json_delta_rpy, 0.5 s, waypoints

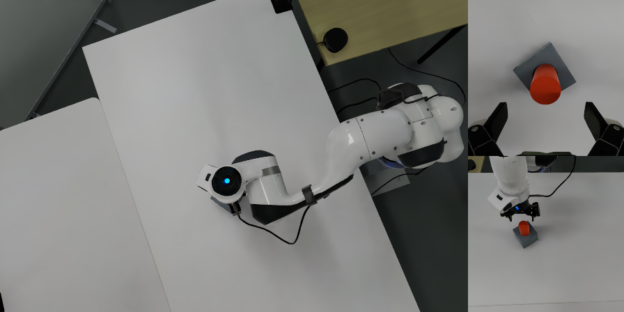R 676 -10 187, 0 0 -100, 1 -100 0, 86. Camera 687 84 1504, -5 -15 -99, -94 33 0

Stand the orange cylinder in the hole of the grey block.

{"arm": {"position": {"x": -1.4, "y": 1.0, "z": 1.1}, "rotation": {"roll": 0.0, "pitch": 0.0, "yaw": -0.1}}}
